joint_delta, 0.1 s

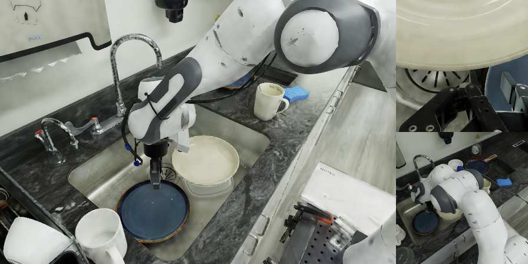R joints 1 48 4 -100 13 138 -47, 608 88 -122, -15 19 -97, -62 74 24, 35. Camera 205 449 542, 44 -63 -64, -80 -60 5

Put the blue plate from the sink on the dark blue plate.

R501510500509498500500497
